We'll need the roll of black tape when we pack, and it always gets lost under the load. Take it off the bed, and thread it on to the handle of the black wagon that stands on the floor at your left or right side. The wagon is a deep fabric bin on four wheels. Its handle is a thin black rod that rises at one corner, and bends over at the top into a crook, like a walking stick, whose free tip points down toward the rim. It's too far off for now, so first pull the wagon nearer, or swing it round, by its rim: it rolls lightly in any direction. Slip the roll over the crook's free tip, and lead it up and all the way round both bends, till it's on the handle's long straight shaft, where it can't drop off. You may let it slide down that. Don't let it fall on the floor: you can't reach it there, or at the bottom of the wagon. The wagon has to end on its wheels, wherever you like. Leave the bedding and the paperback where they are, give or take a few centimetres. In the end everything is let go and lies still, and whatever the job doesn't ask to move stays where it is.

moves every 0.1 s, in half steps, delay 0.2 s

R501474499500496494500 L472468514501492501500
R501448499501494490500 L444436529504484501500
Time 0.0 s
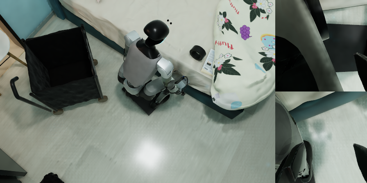C569 R578948418544587525554496416078e543866402 L496952479534593515570486430078e479864461

R516422515506490483495 L446404545508480497500
R527414530508490480495 L459398555508480494500
R521418524506490480494 L451400541510478496500
R518420518506490480500 L434402522507476499500
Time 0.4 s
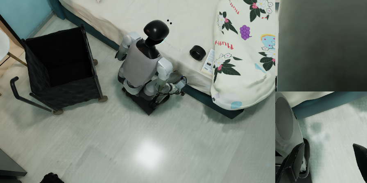C569 R576941416546585526558494418075e531865391 L484943482530593520577489437078e462859449

R520420517504488479495 L431402505510472499500
R523418520504486479500 L429400497511472500500
R527418518503486477495 L428398490511470500500
R527418518504486476500 L428398488511472500500
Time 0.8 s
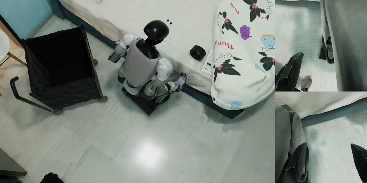C569 R578930418552580531561491421070e525863386 L473928483527593525584490447078e453852441

R526418520503486475495 L426398486513470501500
R527418521503486475500 L424400486513472501500
R530418527503486475495 L421400486511472503500
R530418530503486475500 L418398486511472503500
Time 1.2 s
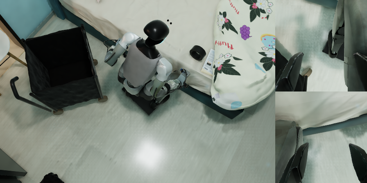C569 R581915421559572538566484427063e522860381 L458910478519592535593494465078e448837427

R533418538501488476500 L419396485513470504500
R534418545501488479500 L415396483513470504500
R537418556501490479495 L414396482511472506500
R541418563501490479495 L411396482511472506500
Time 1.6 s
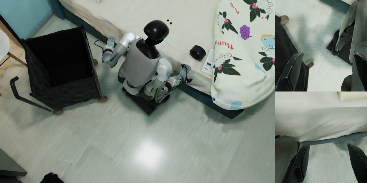C569 R585904426564564543569477431059e523859379 L446896473513591540598495480078e449826419

R541420566500490480494 L404398478510470507500
R540420565500490480500 L398400478511468508500
R540422565500492480500 L392404475511466508500
R538424563500492483500 L387404475511464511500
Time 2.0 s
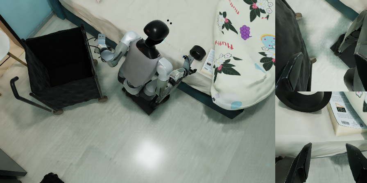C569 R592889440567555550571470437053e533863384 L430878468504588546600496499078e452815415

R538424563500492483495 L383404474511462511500
R538424561500492483495 L383402474510462513500
R526452537499496487500 L418428481507474510500
R514480508499500493500 L453452490504486510500
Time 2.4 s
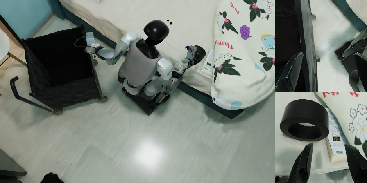C569 R599876453569547555572464441049e543864393 L413866464493586551598497519078e452809416

R507492496 L476468496503494508500
R508486497 L482472499501498510500
R510486499 L482472499501498510500
R510486499501502496500 L483472500501498510500
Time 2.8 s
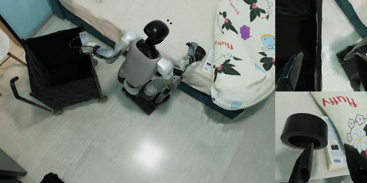C569 R600874456569547556573461443047e548864396 L407862462489585551596497527078e451808417

R508486497 L487480499501498507500
R507490499 L492488500
R504494499 L496494499
R503496500 L499496499
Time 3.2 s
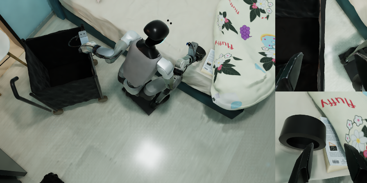C569 R601873456569546556572461443047e548864397 L405859462486584552596500527078e451807417

hold
hold
hold
hold
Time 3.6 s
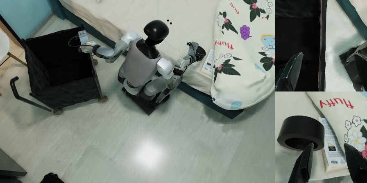C569 R602872456570545556571460442047e548864397 L405858462485584552596500527078e451807417

R500508500500502500500 L499512499
R503518500 L496524499
R506524500501504499500 L494534497
R504530499 L494538494
R503530500500504500500 L494538494
R503530500 L494538494
R500526500 L496532493
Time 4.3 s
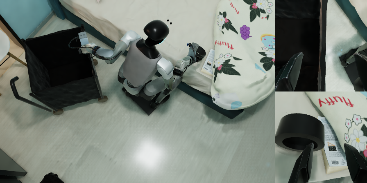C569 R603875456572544554570460441047e547864396 L405863463485583553596499527078e450810417

R501528501 L497532494
R504532504 L497536494
R507536504 L499540496
R509536506 L497540494
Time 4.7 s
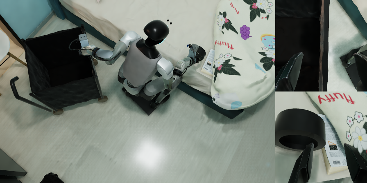C569 R604879456572544554569460440047e546864396 L404868462485583553596500528078e449813418

R509532506 L497538494
R509530506 L497536494
R506526506 L499532496
R509520508 L500528497497502500484
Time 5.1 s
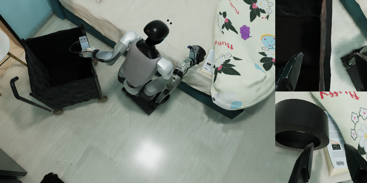C569 R606884456572544553569459440047e546864397 L403874462485583553596499528078e449817418

R510514513 L501526499497502500484
R511512514 L501526499497502500492
R511514511 L503524500
R509514508 L503522500
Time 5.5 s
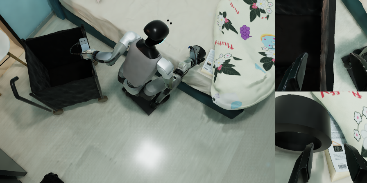C569 R608887458572544553569459440047e547864398 L403878462485584553596500529063e448820419

R507512510 L504520501
R506510508 L504520501
R504508510 L504518501
R504508510 L503516500
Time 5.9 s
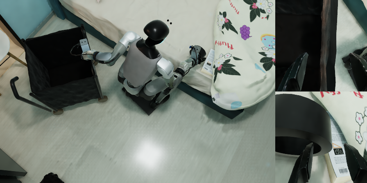C569 R610888459572544553569459440047e548864400 L403880462484584553596500529063e448821419

R504508510 L503516500
R503508508 L504516501
R501506507 L506514503
R501506507 L506514503
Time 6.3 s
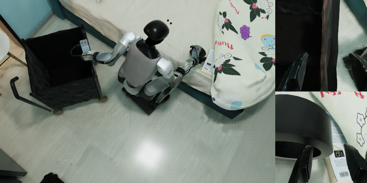C569 R612889460572544553569459440047e549864402 L402882461484584553596500529063e448822420

R501506507 L504512501
R501504507 L504512501
R501504507 L504512501
R501504507 L506514503
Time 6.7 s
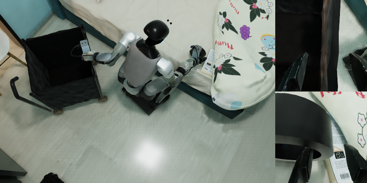C569 R613890460572544553569458440047e550864402 L402883461484584553596500529063e448823420

R500504508 L506514503
R500504508 L506512503
R500504508 L506512503
R500504508 L506512503
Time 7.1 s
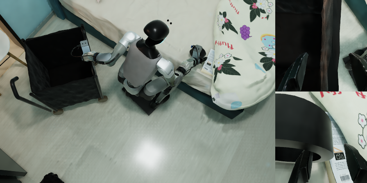C569 R613890461573544553569458440047e551863403 L402884461484584553596500529063e448824420

R500504508 L506512503
R500504508 L504512501
R499504507 L504512501
R499504507 L506510503
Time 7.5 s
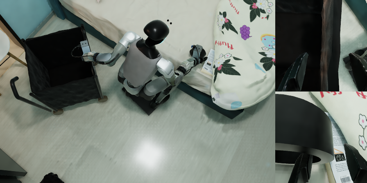C569 R614891461573544553569458440047e551863404 L402885461484584553596500529063e448824420

R497502506 L507508504
R497502506 L507508504
R497500506 L506508503
R497500506 L506508503
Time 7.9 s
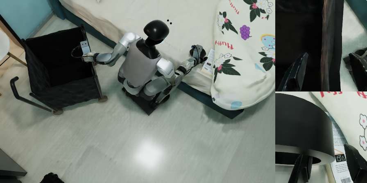C569 R614891462572544553569458441047e551863404 L402886461484584552596500529063e448825420

R497500503 L503504503
R497500503
hold
hold
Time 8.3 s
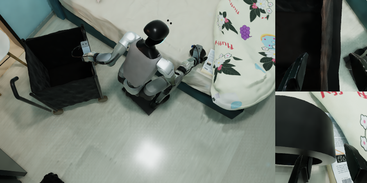C569 R614891462572544553569459440047e551863404 L403886461485584552596500528063e448825421

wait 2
R500500500500500500460 L500500500500500500460
R500500500500500500460 L500500500500500500460
R500500500500500500468 L500500500500500500460
R500500500500502500482 L500500500500500500471
